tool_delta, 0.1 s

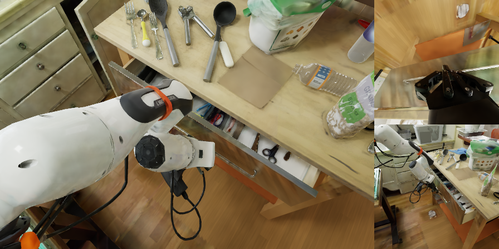R 62 756 282, 42 85 31, -59 -1 81, 0. Camera 850, 0 89 45, 100 0 0

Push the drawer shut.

R453511535502495502499
